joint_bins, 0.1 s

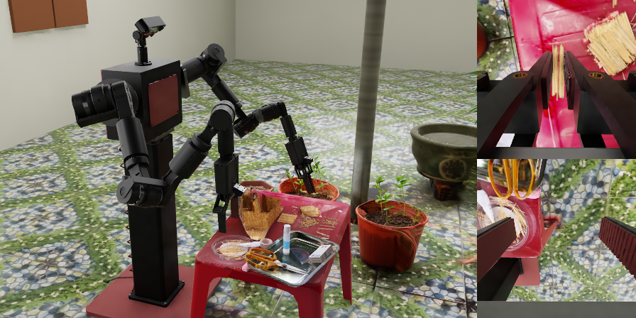R joints -69 62 126 -110 44 141 16, 451 -426 183, 2 2 -100, -2 -100 -2, 86. L joints 44 88 -63 -83 -17 92 -46, 573 198 65, 40 -9 -91, -20 -98 1, 12. Camera 939 -1676 886, -32 88 -34, 94 34 0

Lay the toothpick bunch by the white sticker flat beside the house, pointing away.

128 128 128 128 128 128 128 255 137 132 134 113 137 138 116 16
